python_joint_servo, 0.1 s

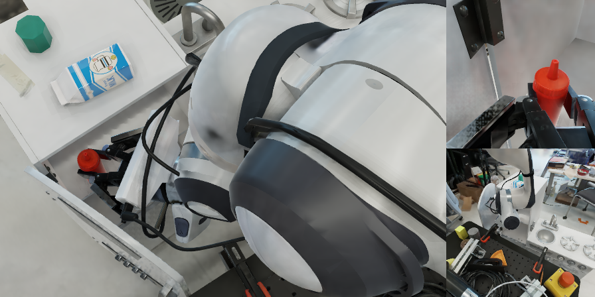R joints 14 52 1 -118 151 123 5, 590 256 -143, 69 61 -40, 66 -75 -2, 32. Camera 228 231 760, 29 -17 -94, -51 -86 0
arm.servo_j([0.248, 0.914, 0.023, -2.058, 2.640, 2.154, 0.094])
arm.gripper.move(0.032)

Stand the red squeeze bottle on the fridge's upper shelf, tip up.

arm.servo_j([0.245, 0.977, 0.029, -1.976, 2.645, 2.169, 0.077])
arm.gripper.move(0.000)
